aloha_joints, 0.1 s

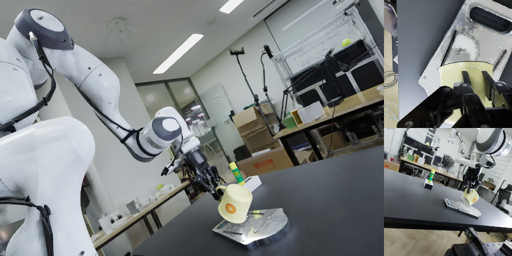R joints 56 18 -41 -141 6 153 89, 474 78 140, 3 -16 -99, 98 20 0, 17. Camera -59 -473 335, 71 70 6, 65 -62 -44
[0.977, 0.308, -0.722, -2.460, 0.103, 2.670, 1.561, 0.21]

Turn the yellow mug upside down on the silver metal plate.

[1.174, 0.479, -0.828, -2.403, -0.124, 2.647, 1.881, 0.00]
